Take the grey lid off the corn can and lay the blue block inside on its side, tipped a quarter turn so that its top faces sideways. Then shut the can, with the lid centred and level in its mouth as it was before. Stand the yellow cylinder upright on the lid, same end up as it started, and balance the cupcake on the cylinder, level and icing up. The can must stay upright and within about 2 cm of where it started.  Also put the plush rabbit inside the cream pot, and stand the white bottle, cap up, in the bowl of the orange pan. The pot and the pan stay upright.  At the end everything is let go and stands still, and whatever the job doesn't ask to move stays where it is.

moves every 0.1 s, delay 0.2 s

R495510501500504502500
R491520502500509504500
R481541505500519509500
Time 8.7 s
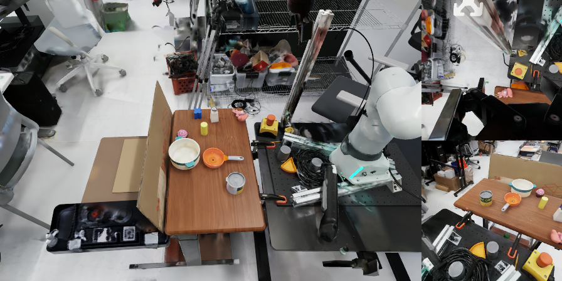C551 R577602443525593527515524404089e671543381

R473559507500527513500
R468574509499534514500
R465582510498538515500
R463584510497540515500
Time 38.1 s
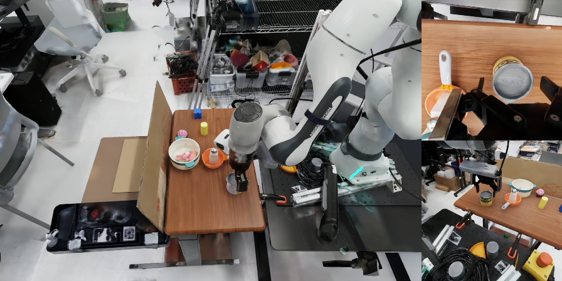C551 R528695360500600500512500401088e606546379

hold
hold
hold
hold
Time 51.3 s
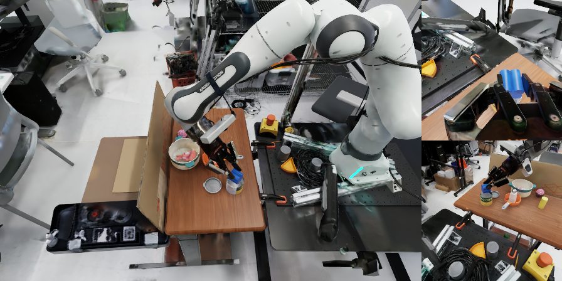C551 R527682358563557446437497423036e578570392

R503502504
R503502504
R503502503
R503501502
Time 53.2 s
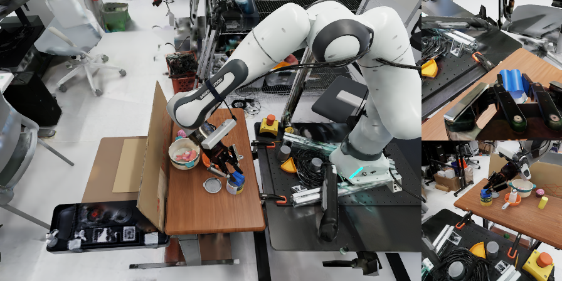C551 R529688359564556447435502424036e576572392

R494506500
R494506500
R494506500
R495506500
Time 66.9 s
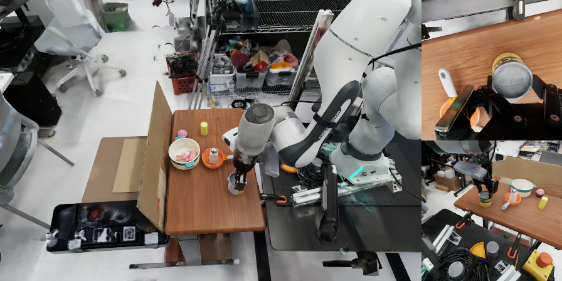C551 R529695359493600501487500401065e609545377

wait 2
R502501500499501498490
R503502499499501496490
R503503499499500494490
R502503499500500494490
R501503500500500496490
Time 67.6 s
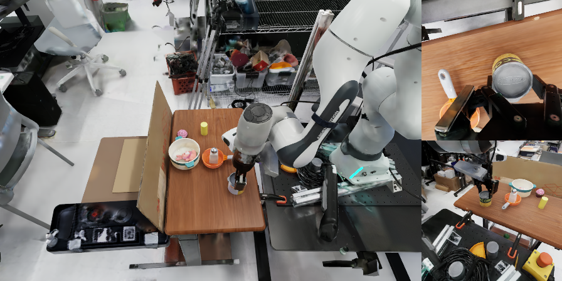C551 R529695359495600500486500401065e609545377

R501502500
R498502500
R495502500
R495502500
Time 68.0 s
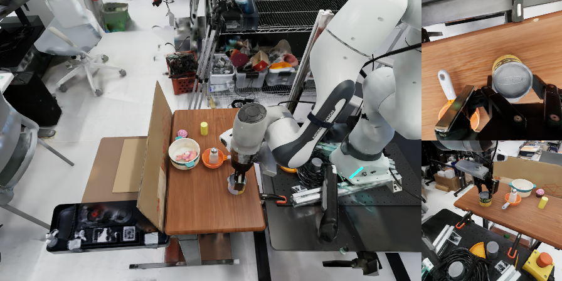C551 R529695359498600500486500401065e608546377

R496502500
R498502500
R500502501
hold
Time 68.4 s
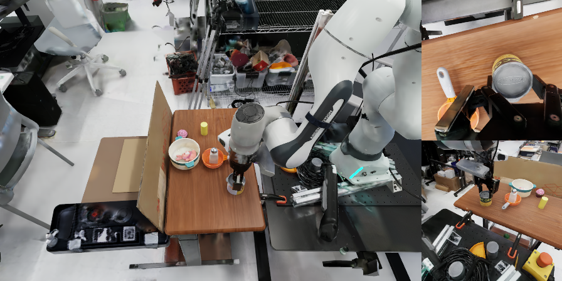C551 R528695359498600500486500401065e607546377

hold
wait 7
R500501501500500499523
R500501501500500499523
R500501501500500500523
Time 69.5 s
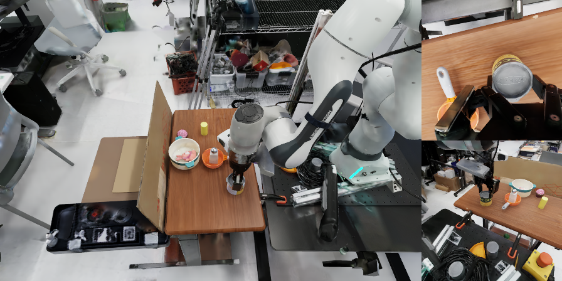C551 R528695359499600500486500401065e606546377

R500499500500500500516
R498484498500500501507
R498470498
R492464514
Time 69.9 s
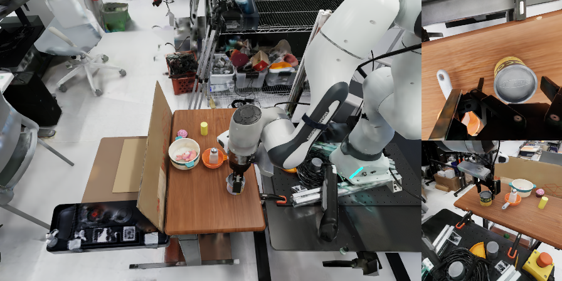C551 R528697360500600500486500401089e605547377

R488460532
R480466554
R475473570
R470480580
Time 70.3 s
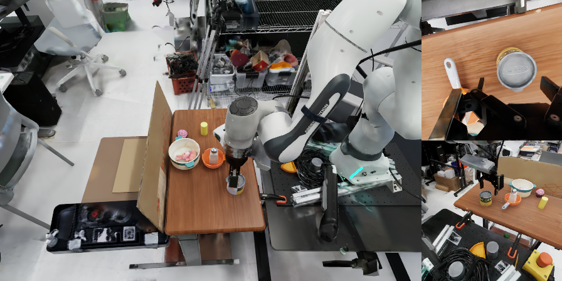C551 R524691364500600500486500401088e608546379

R467484584
R463487584
R461490583
R460493580
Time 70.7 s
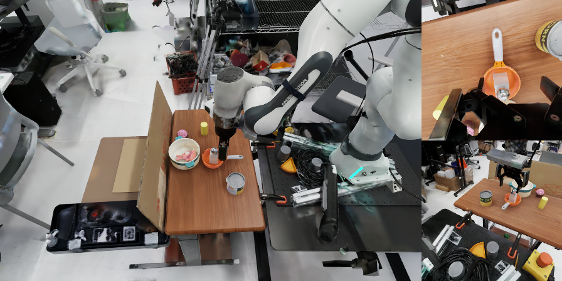C551 R515685389499600500485500401088e607546385

R459494578500499498500
R462504569
R464513561
R474521540
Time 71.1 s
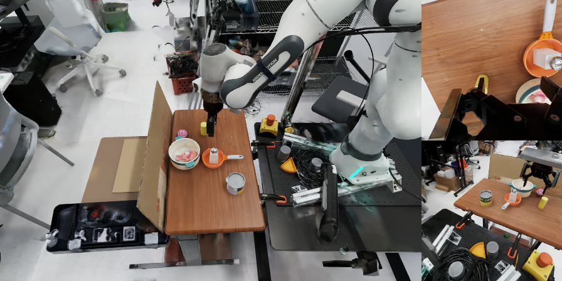C551 R505683414499600500486500401088e601550392

R482525522
R489517508
R491506502
R492497500
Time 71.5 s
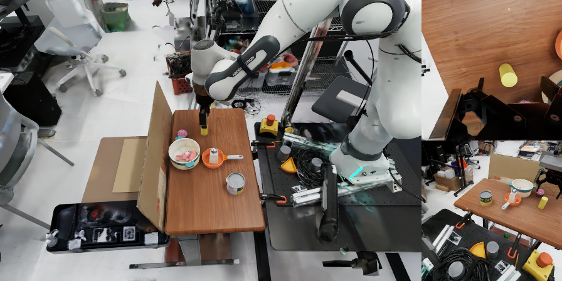C551 R499690427501600499486499401088e592557397

R493492500
R495491499
R496492499
R498493499
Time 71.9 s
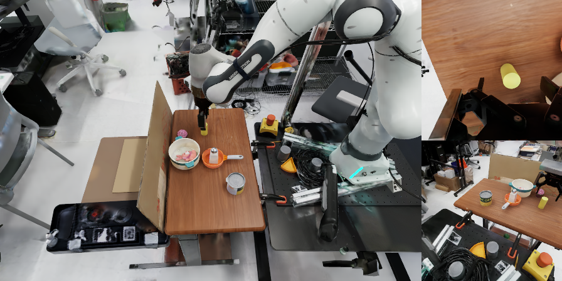C551 R498692428502600499486500401088e590559397

R500494500
R501495501
R502496501
R502497501
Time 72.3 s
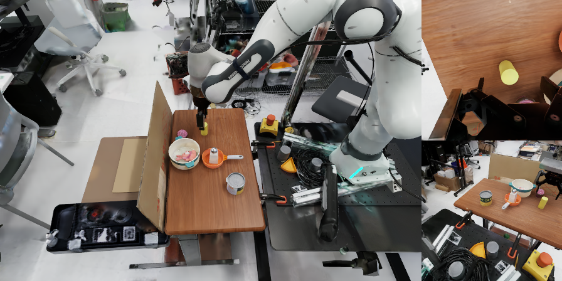C551 R497691427501600500487500401088e590559397

R503499500
R503500499
R504501499
R503501499
